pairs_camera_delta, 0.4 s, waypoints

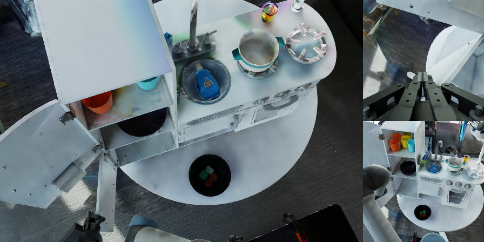R -287 300 1183, -20 -40 90, 65 -74 -18, 1. Camera 1119, 0 -29 -96

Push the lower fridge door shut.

position x=+31 y=-7 z=-3 rotation rx=+1.2 ry=+1.5 rz=+0.2 grip=-1
